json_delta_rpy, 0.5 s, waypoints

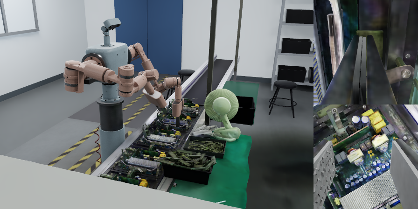R 374 6 203, 21 54 -81, 87 -49 -10, 39. L 416 217 22, 1 -1 -100, 1 -100 1, 0. Camera 946 -1677 893, -32 88 -34, 94 34 0

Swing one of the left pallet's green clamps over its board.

{"right": {"position": {"x": 0.1, "y": 0.1, "z": -0.1}, "rotation": {"roll": 0.1, "pitch": 0.0, "yaw": 0.0}, "grip": 0.49}, "left": {"position": {"x": -22.8, "y": -3.8, "z": -0.6}, "rotation": {"roll": 0.2, "pitch": 0.1, "yaw": 0.1}}}
